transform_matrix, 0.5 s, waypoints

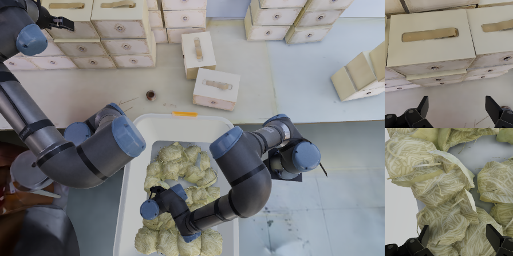R -261 141 -129, 0 0 -100, -9 -100 0, 88. L 375 529 411, 47 -1 -88, -2 -100 0, 87. Camera -200 -15 1087, 31 2 -95, 9 -100 1
right matrix: 0.996 -0.090 -0.001 -0.261 -0.090 -0.996 -0.001 0.141 0.000 0.001 -1.000 -0.129; gripper: 0.088
left matrix: 0.884 -0.025 0.467 0.375 -0.021 -1.000 -0.014 0.529 0.467 0.002 -0.884 0.411; gripper: 0.087

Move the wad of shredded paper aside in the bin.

right matrix: 0.999 -0.050 0.001 -0.264 -0.050 -0.999 -0.003 0.141 0.001 0.003 -1.000 -0.189
left matrix: 0.884 -0.025 0.467 0.375 -0.021 -1.000 -0.014 0.529 0.468 0.002 -0.884 0.411
